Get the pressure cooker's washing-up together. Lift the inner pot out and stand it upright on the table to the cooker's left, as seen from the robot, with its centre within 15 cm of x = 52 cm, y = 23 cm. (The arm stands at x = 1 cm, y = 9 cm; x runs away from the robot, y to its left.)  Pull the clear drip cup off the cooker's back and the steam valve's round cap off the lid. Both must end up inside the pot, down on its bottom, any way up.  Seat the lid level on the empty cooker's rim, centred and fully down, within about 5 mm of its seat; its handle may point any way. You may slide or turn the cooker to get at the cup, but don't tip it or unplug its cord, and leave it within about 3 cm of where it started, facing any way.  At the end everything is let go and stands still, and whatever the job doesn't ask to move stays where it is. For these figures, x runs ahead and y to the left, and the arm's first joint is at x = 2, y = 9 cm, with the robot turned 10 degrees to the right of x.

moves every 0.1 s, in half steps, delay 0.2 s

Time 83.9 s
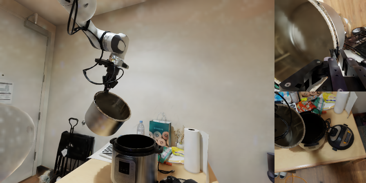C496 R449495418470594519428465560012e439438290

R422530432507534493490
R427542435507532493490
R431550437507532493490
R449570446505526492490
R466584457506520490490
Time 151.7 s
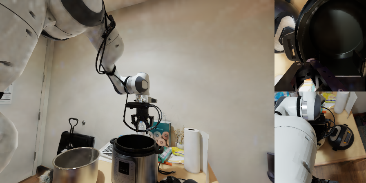C496 R516553413502600501413501549061e453447317

R576506463497516505500
R563506471496512507500
R568506472496514507500
R571506474497516505500
R583504470497518505500
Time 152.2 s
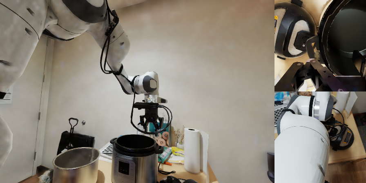C496 R526553406502600501418501557061e455447316

R568504479497514505500
R572504477497516505500
R574504476497518505500
R585504471497520505500
R568504479495516504500
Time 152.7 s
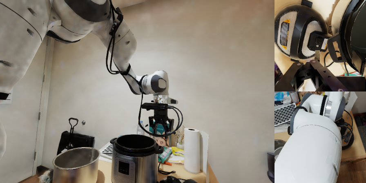C496 R540553398502600502425500566061e459449316

R572506479495516504500
R575508479497518505500
R585508474497522505500
R571508478496516507500
R568524479496516507500
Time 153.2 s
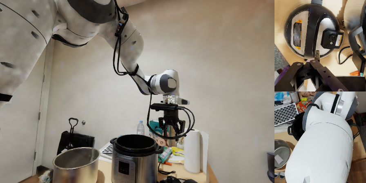C496 R551554392502600502433500574061e463450317

R566542482497516505500
R571556481497516505500
R562576487495514504500
R552590497496510502500
R541596507
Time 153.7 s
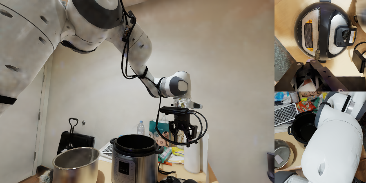C496 R562561385500600500441499581061e469455320

R529578514
R524568515
R521556516
R518550516
R516546515
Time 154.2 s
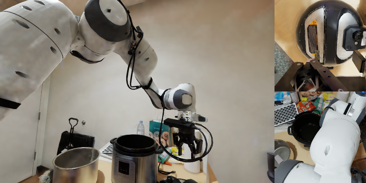C496 R564574384500600499443501582061e473460324

R515542514
R515538514
R513534513
R513530513
R513530513
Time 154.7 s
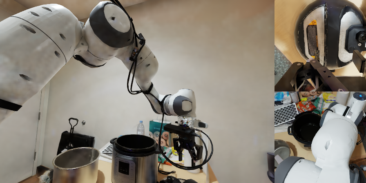C496 R565579384500600499444501583061e474462326

R513530513
R514526511
R512520510
R512514510
R511512512
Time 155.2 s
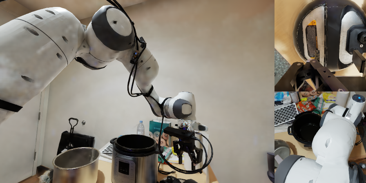C496 R565583384500600498444501583061e475464327

R511510512
R511510512
R512510510
R512508507
R508506505
R504502505
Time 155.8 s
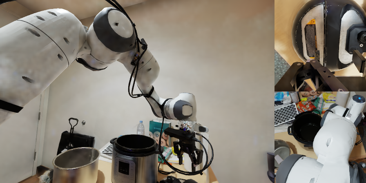C496 R566584385500600500443500582061e476464327

hold
R497496501
R497496498
R495498497
R496498495
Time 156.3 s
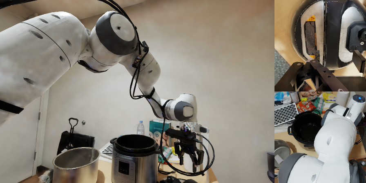C496 R567584386500600500443500582061e477466328

R496498495
R496498495
R496498495
R495498497
R495498497
R497498498
R497496498
R497496498
R498496499
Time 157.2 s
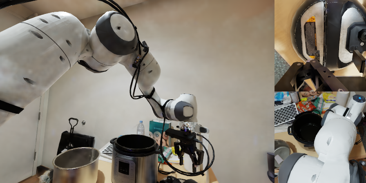C496 R566584386499600500443500582061e477466328

R498496499
R498496499
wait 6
R500530500
R501558503
R502580504
R508590510502498497500
R512588515503498495500
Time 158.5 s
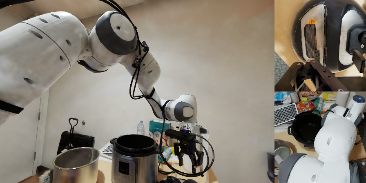C496 R565587385498600498443500582061e477467329

R514564516505496496500
R515552514505498496500
R516542515505498496500
R519538515505498496500
R518536516505498496500
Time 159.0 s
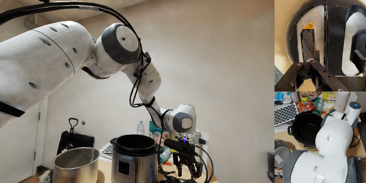C496 R564598385498600498443501582061e479471332

R518536516505498496500
R518536516505498496500
R518536516505498496500
R520536517505498496500
R520534517505498496500
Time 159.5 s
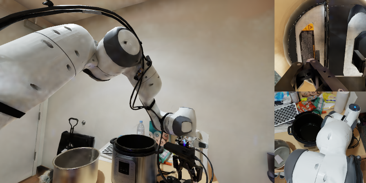C496 R564602385498600498443501582061e480473332

R520528517505498496500
R520522517505498496500
R522518518505498496500
R522516518505498496500
R522516518505498496500
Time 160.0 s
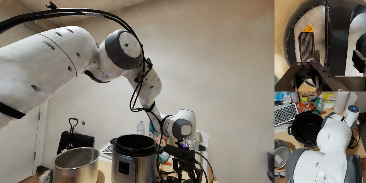C496 R564604384498600498443501582061e481474333

R522516518505498496500
R518516516
R512512510
R507506507
hold
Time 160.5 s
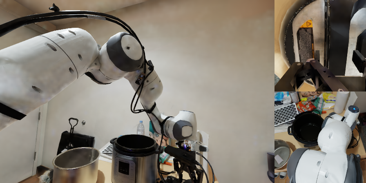C496 R566606387499600500442500582061e482476333

hold
R498496499
R497496498
R495498497
R495498497
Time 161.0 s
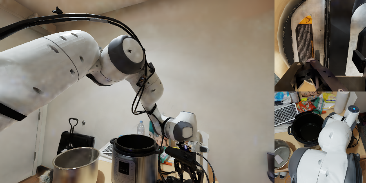C496 R567607387500600500442500582061e483477334

R495498497
R495498497
R495498497
R495498497
R495498497
R495498497
R495498497
R495498497
R495496497
R497496498
R497496498
R498496499
R498498499500500500460
R500498500500500500460
R500500500500500500460
R500500500500500500460
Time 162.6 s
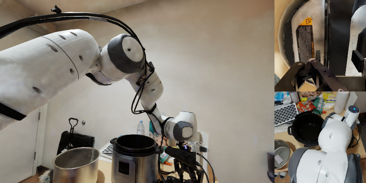C496 R567606387500600500442500582044e482476333

R500502500500500500460
R500502500500500500469
R500502500500500500470
R500502500500500500470
hold
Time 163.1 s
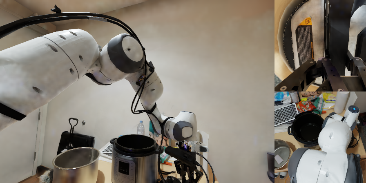C496 R566606387499600500442500582030e482475333

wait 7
R501478498
R503456499
R514422492
R527388487
R544348478
R542360482
R551346480
R548338483
R548324483
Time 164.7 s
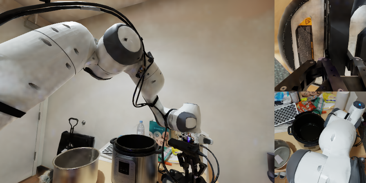C496 R570592384499600501443498582030e481470329

R540356490
R529346495
R523338498
R517320499
R517350499
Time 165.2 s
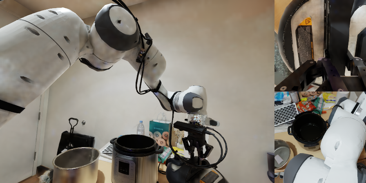C496 R574569382498600501442498581030e478463324

R517342499
R510338499496502495490
R502324504496502495490
R505354503496504495490
R480384516497504493490
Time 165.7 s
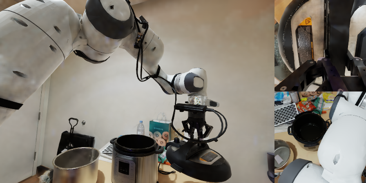C496 R574549383497600501440497580030e475459320

R458418525497504493490
R437436536494502494490
R448448526496502495490
R441454526496502495490
R437456524499502494490
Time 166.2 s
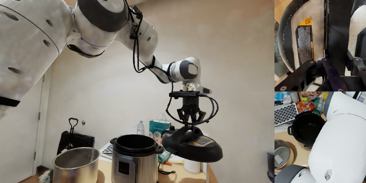C496 R565538389497600501439497579030e470455319

R429458526499502494490
R444458521500504493490
R442458525501504491490
R441458529502504489490
R434460534502502489490
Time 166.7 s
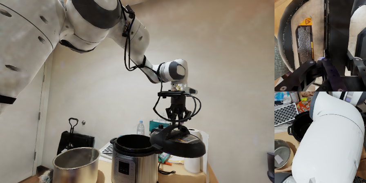C496 R553539394495600499438498578030e465452318

R450458527502502489490
R447460531502502489490
R445460534502502489490
R438460539504502490490
R455460530504504490490
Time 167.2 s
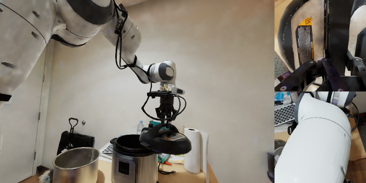C496 R539539400495600498436498577030e460449317

R451458533504504490490
R448458533505504489490
R440460538505502489490
R454458532505504489490
R450458534504502490490
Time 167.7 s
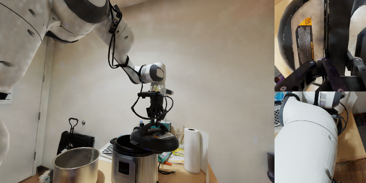C496 R526540406495600498435498576030e456448316

R449458536504502490490
R441460541505502489490
R457460534505504489490
R459462535505504489490
R464462531506504490490
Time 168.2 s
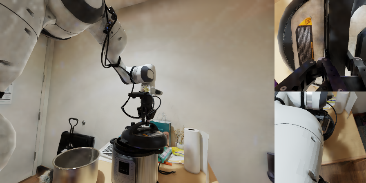C496 R512541413495600498433499574030e453447316

R469462530506504490490
R473462528505504492490
R483460523505504492490
R495468518505506492490
R506472513506506490490
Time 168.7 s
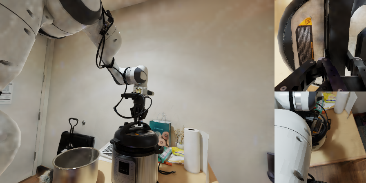C496 R503542417495600497432499573030e450447316

R511476512506506490490
R514478511506506490490
R514478511504506490490
R513478513504504490490
R514476516505504492490
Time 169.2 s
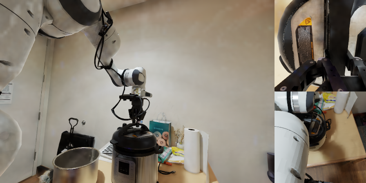C496 R502545417495600498432499574030e450447317

R514474516505504492490
R515472517505506492490
R517470518505506492490
R517468518506506490490
R517468518506504490490
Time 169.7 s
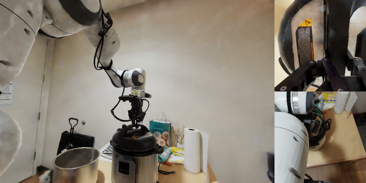C496 R501546417496600497432499574030e450446317

R517468518506504490490
R515470514504504493490
R509472508503504495490
R506478506
R502486504
R502494501
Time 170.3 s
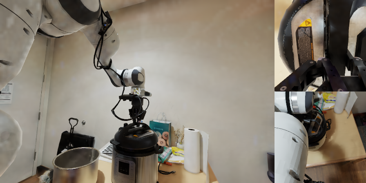C496 R503542419500600500434500575030e450446316

hold
R499504497
R499506497
R498512499496500502490
R497520498
R496526500495500504490
R497530501
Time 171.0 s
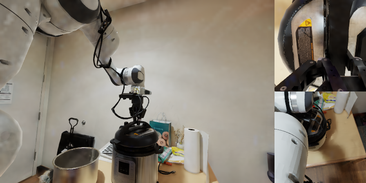C496 R503542419500600500434500575030e450446316

R497530501
R496528502
R498526503
R497526505
R498526506
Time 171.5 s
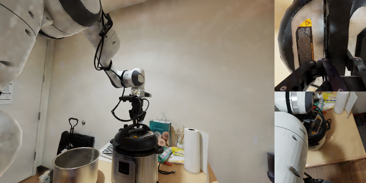C496 R503546419499600498434501575030e450447317

R500528504
R502532504
R502534504
R502536501
R502536501
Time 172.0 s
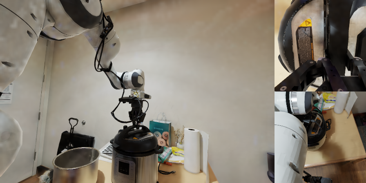C496 R502548419499600497434501575030e450447318

R502534501
R500532500
R500532500
R500532500
R500532500
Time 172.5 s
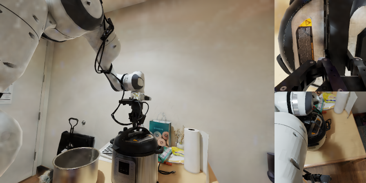C496 R503550419499600497434501575030e451448319

R500530500
R500532500
R500530500
R500530500
R500530500
R500518500
R500506500
R500506500502500501524
R500506500502500501524
R500506500502500501524
R498510496502500501517
R496516495499500502508
R497520493
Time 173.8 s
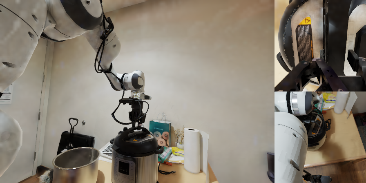C496 R503548420500600499434501575054e450448319

R497520493
R498516496
R498512499
R499506502
hold
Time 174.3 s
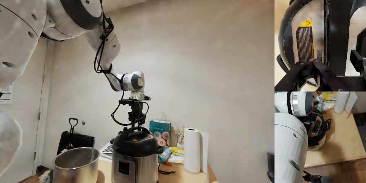C496 R503551419499600498434501575054e450448319

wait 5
R502464501
R502430501
R478426519
R454430532501498503500
R440450535
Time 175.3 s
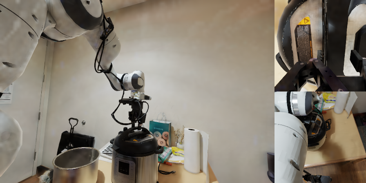C496 R503546421500600500434500575054e450448319

R427472544
R422488548497502501500
R426496550497502501500
R442518544497502501494
R460534534497502501494
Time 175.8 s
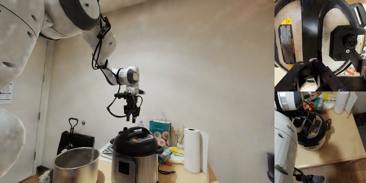C496 R489540431499600503432497573053e448448320

R477540526
R491540518
R496536514
R498530511
R496522507
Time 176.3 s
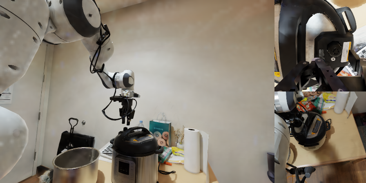C496 R486547434498600502432498573047e447450323

R495520504
R494518501
R494520501
R493522500
R494518498
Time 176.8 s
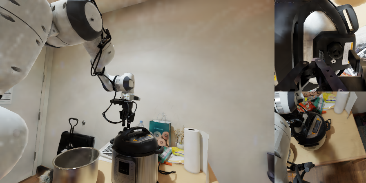C496 R486551435498600502432498573047e448451325

R494512498
R494506498
R492502497
R492502497
R492502497
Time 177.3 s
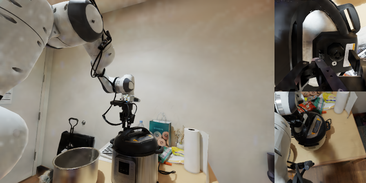C496 R486553435498600501432498573047e448451326

R494502498
R495500497
hold
hold
hold
R501496498
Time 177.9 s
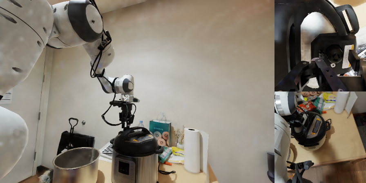C496 R485553435498600501433498574047e448451326

R501496498
R501496498
hold
hold
hold
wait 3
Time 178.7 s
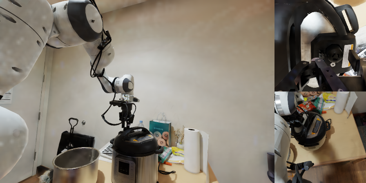C496 R485553435498600502433498574047e448451326

R501502498498500499460
R501500498498500499460
R501500498500500500460
R501500498500500500464
R497500501499500502473
R497500501499500502473
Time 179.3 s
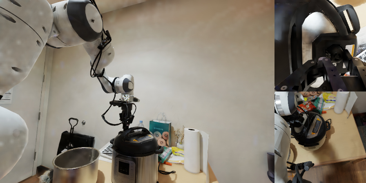C496 R485553434499600501433498574027e448451326

R497500501499500502473
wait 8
R497492501
R497484501
R497476501
R497470501
R497464501
R497462501
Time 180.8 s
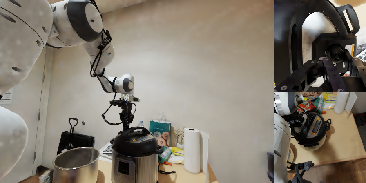C496 R485552434499600501433498574027e448451325

R497466501
R499474502
R503484502
R506492502
R508496503
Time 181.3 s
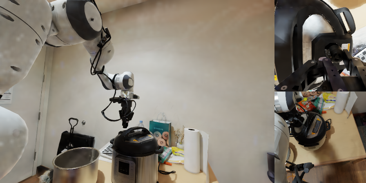C496 R484547434498600500433498574027e448450325

R508496503
R508496503
R506496502
R504498500
hold
hold
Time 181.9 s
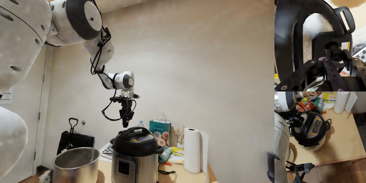C496 R485547435498600501433498574027e448450324

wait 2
R494466498
R488432497501502498490
R460436484501510498490
R433452472498516499490
R413478462497518498490
R402502452496520500490
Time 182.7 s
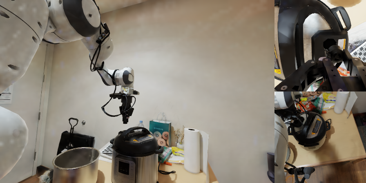C496 R480538434498600503437497578027e446448320

R402512445497520498490
R406516443498520496490
R409514445499520494490
R412514449500520493490
R412512452502522494490
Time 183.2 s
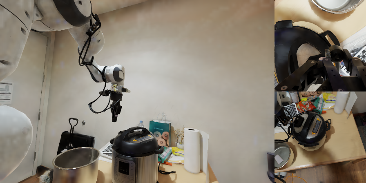C496 R462538427497600500448499586027e441444313

R414514453502522494490
R414514453502522494490
R416516454502520494490
R419530456504520493490
R425542457504518493490
